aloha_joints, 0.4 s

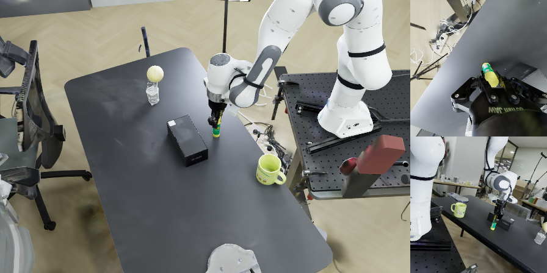R joints 7 22 -8 -137 8 158 21, 502 -23 80, 1 0 -100, 48 88 0, 32. Camera 621 921 1206, -5 -61 -79, -100 7 0
[0.128, 0.376, -0.148, -2.383, 0.141, 2.763, 0.358, 0.38]

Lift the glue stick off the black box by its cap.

[0.127, 0.374, -0.150, -2.382, 0.139, 2.751, 0.357, 0.67]
